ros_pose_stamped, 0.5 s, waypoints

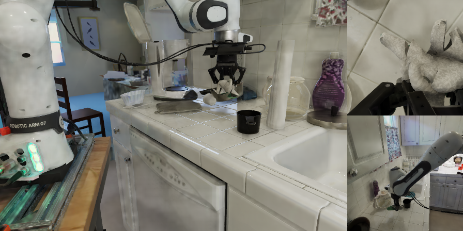R 587 213 104, 5 3 -100, -84 54 -2, 34. Camera 264 -629 282, 13 95 -28, 99 -15 -4
pose: {position: {x: 0.5873, y: 0.2132, z: 0.1042}, orientation: {x: -0.478, y: 0.878, z: 0.002, w: 0.028}}
gripper: {position: 0.0339}

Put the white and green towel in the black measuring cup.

pose: {position: {x: 0.5785, y: 0.2072, z: 0.1128}, orientation: {x: -0.481, y: 0.877, z: -0.001, w: 0.022}}
gripper: {position: 0.0001}
